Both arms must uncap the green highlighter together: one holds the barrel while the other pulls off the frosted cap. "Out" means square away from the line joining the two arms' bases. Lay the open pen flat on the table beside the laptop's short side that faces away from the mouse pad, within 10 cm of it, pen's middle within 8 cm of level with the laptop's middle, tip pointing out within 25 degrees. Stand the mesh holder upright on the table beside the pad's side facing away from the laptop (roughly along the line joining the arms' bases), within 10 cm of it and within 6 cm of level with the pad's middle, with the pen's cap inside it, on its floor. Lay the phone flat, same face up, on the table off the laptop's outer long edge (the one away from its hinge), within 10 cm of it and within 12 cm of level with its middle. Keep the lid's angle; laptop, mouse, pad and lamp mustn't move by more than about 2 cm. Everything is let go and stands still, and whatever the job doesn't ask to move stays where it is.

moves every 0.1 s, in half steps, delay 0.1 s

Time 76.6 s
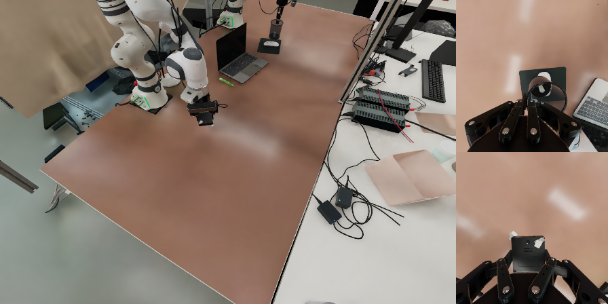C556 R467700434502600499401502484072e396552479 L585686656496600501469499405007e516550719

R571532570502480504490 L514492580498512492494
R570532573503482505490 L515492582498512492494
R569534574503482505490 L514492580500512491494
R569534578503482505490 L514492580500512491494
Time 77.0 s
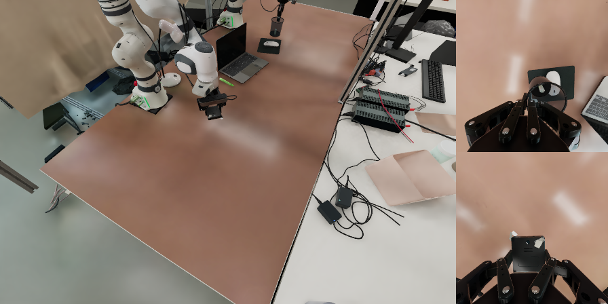C556 R477699444502600499404502472072e399552480 L588685665496600500467499406007e514550723

R568534581503482505490 L511492579500512491494
R566536582503482505490 L510492577498512492494
R566536582503480507490 L510492577498512492494
R567536583505480506490 L510492577498512492494
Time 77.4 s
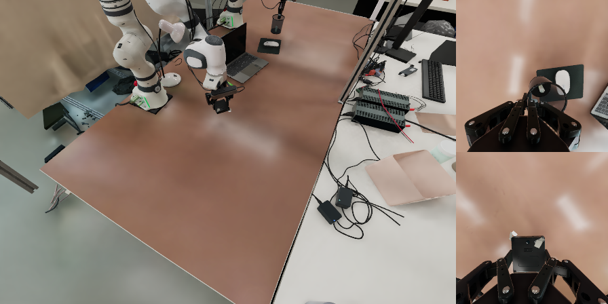C556 R486699455503600498408502461072e404553482 L591685675496600500465499406007e512550726

R567536583505482506490 L510492577501512493494
R567538583505480506490 L509498573501512493494
R568538585503480507490 L506502568501512493494
R566540586503480507490 L504504564501512493494
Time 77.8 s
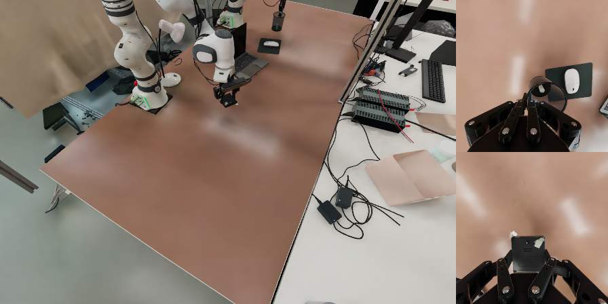C556 R495699466503600498413501451072e409554484 L594685684497600500463499407007e510550729

R566540586503478507490 L503518552499512494494
R566542586503478507490 L501528539498510492494
R566542586503478507490 L500540531501510493494
R566542586503478505490 L498552523501510493494
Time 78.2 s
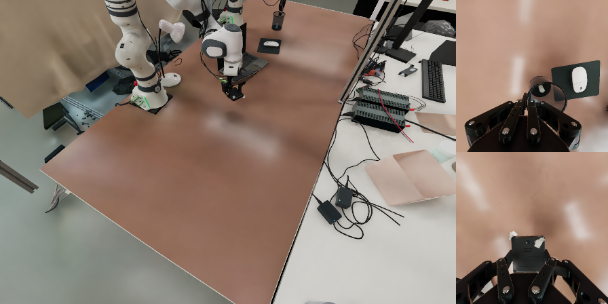C556 R505698478502600499419501441072e414555486 L595688690497600499462498408007e510550729

R565544584503476505490 L500562518504510494494
R560544580503476507490 L502566517505508496494
R546546560502482508490 L502556514505508497494
R539546550502484508490 L502544513504508498494
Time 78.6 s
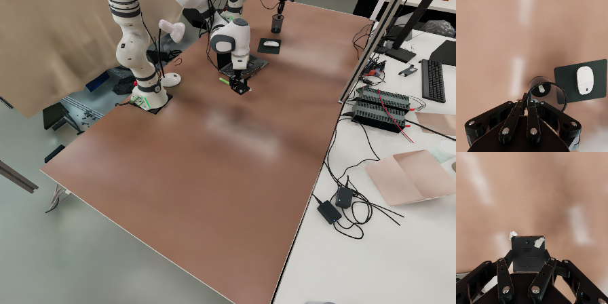C556 R513698490503600500426502433072e419558488 L594694692498600499462498408007e514550727

R536546543501486506490 L503530510503508496494
R531546541501486506490 L503522507501508497494
R527544538501486506490 L503516505500508496494
R522546536501488506490 L503514505500508496494
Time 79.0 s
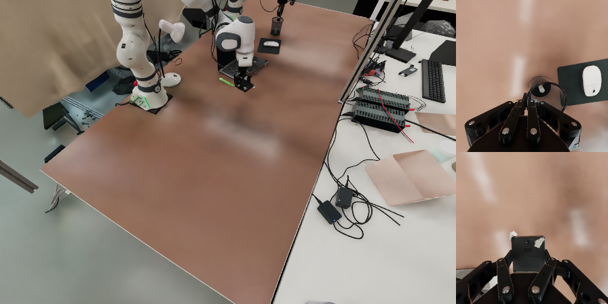C556 R518698495503600500429502429072e423559489 L594698693498600500461499408007e518550724

R519546531499488507490 L502514504500506496494
R516546528499490507490 L500516504501506497494
R515546526501490506490 L498516505501506497494
R515546526501492506490 L497516504501506497494
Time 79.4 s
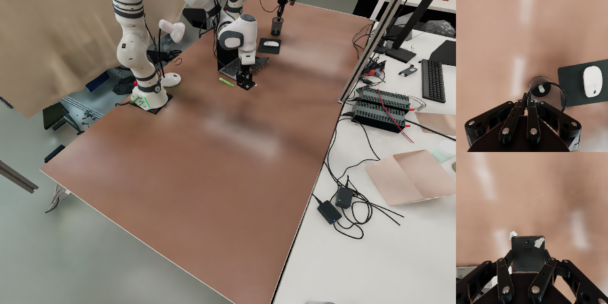C556 R521698498503600500432502426072e425560490 L595699693499600500461500408007e519550724

R512546525501492506490 L499516503501506497494
R509546522502492508490 L499514503501506497494
R506546517502494508490 L499512503501506497494
R502546514501494506490 L499512503499506498494
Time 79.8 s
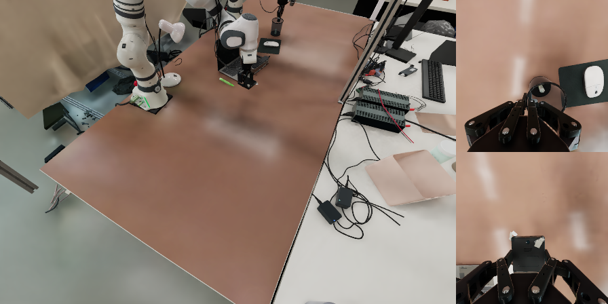C556 R523698500503600500434502425072e426561490 L594699693499600500461500408007e519551723

R502546513501496506490 L499510503499506498494
R502548513501496506490 L499510503499506498494
R502548513501496506490 L498510501499506498494
R501544511501496506490 L496508500
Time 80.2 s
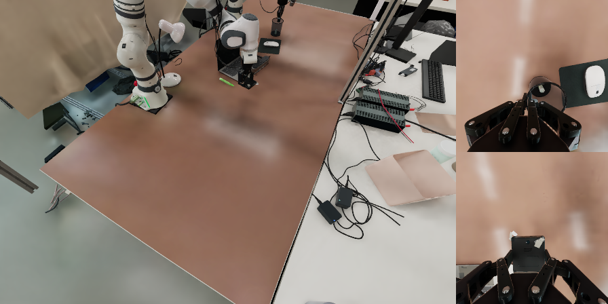C556 R523699501502600500434501425072e427562490 L595700693499600500460500408007e520551723

R502536508 L496504500
R502524504 L496504500
R502510499 L494504501
L494504501
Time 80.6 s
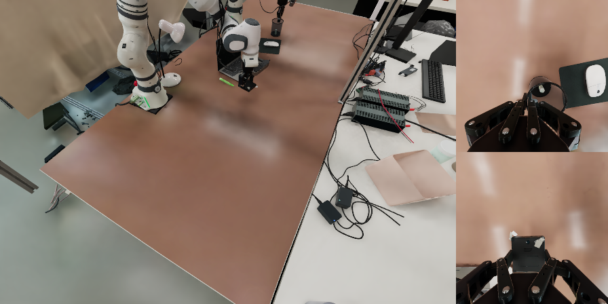C556 R523704502499600500436499424072e431564491 L595700693500600500458500409007e520551723

R498492496 L493504499
R496490497 L493502499
R496492500 L493502499
R494492501 L494502501
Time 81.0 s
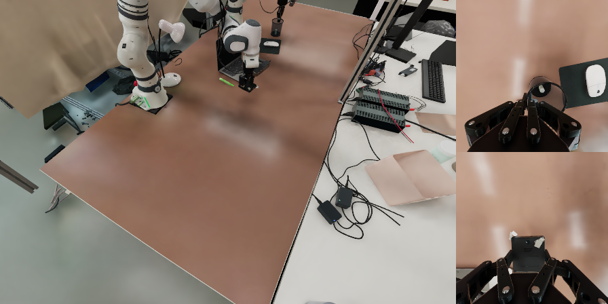C556 R524705502499600500436499424072e432565491 L595700693500600500458500409007e520551723

R494492501 L494502501
R494492501 L494502501
R494494501 L494502501
R491496500 L494502501
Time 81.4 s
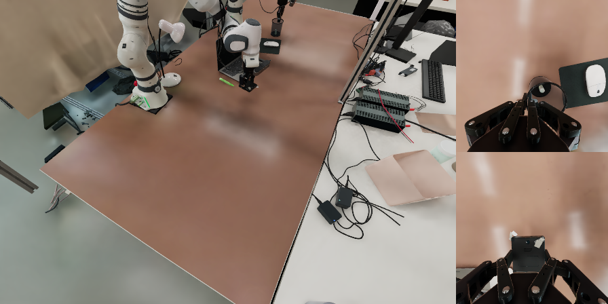C556 R524704502500600500436500423072e432564491 L595700693500600500458500409007e520551723

R491500500 L494502501
R494500501 L494502501
L494502501
L494502501
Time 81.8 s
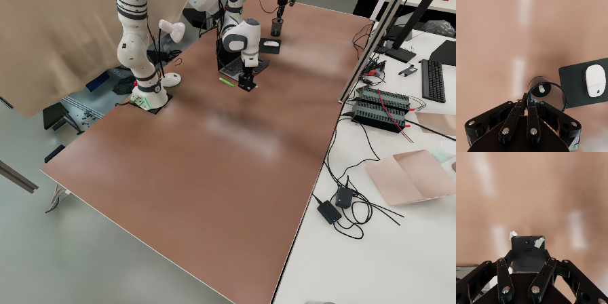C556 R523704502500600500435500424072e431564491 L595700693500600500458500409007e520551723

L494502501
L494502501
R521502525 L494502501502500499514
R539502548 L494502501
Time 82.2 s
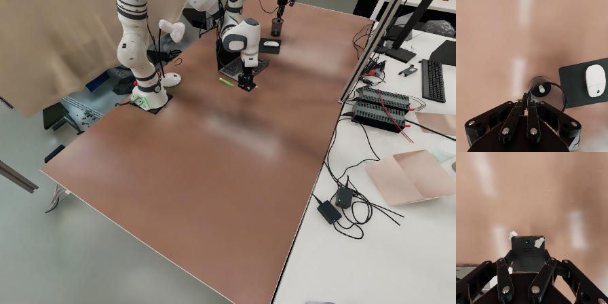C556 R523704502500600500435500424072e431564491 L595700693500600500458500409006e520551723

R554504565 L494502501
R567510579 L496500500502500499521
R573518583 L504496500502500499516
R574526580498504505490 L508494498502498499516
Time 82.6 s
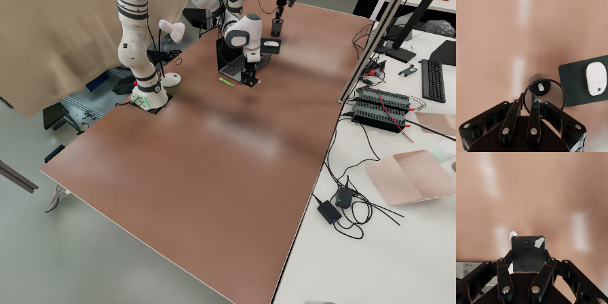C556 R528701510502600501437502423072e432565493 L593701693499600500457500409027e520551723

R578528578499504507490 L508466498
R577528576498504505490 L508438498
R575528573498504505490 L506414499
R577526572496504506490 L503394501
